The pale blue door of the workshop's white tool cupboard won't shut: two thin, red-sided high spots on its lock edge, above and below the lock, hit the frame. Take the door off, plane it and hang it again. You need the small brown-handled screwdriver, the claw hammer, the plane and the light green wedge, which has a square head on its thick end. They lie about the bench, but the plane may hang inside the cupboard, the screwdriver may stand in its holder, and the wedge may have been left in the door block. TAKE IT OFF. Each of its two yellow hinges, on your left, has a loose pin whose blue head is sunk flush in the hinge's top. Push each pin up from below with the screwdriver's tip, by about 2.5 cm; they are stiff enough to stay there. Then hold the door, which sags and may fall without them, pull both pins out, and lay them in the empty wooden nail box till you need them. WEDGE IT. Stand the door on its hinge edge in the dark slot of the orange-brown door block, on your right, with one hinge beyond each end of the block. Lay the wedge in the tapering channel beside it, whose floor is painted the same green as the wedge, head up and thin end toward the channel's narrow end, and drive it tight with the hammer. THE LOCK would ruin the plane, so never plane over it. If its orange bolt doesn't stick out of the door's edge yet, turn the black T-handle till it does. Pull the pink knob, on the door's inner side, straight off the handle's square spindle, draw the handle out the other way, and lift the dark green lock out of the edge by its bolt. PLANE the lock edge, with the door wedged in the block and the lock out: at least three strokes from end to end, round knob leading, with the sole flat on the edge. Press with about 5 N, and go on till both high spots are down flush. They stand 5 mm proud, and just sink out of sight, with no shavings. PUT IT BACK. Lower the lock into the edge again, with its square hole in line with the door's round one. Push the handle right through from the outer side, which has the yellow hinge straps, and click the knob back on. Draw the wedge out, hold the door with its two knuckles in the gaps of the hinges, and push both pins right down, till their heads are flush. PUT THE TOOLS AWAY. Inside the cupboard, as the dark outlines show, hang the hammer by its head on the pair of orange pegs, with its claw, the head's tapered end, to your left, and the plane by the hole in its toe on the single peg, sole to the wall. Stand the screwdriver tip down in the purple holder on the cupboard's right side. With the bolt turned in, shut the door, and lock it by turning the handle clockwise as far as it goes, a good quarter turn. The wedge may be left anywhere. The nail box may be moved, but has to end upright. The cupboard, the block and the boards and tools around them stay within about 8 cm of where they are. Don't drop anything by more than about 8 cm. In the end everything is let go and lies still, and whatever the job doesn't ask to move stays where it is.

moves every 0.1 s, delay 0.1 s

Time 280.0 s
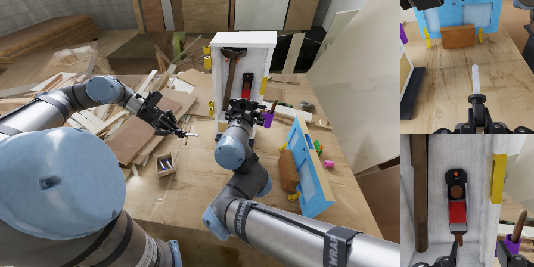C548 R538611377534534588593499464048 L468624361573564477470500405013

R585479440458494515483 L511501498
R592482452458494514483 L522503496500499501490
R595487470461494513483 L545507492500498502490
R597490484463494512490 L564511487500496502490
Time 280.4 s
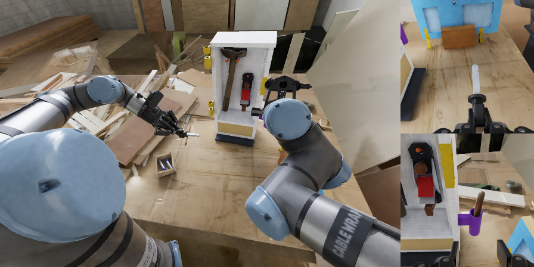C548 R558606364525566571595498469042 L470624361573564477470501405013

R598493496465494511494 L579514484500495502490
R598495504467494510500 L588515482500495502490
R599498508468494510500 L592516481500495502490
R599498511468494510500 L594516480500495502490
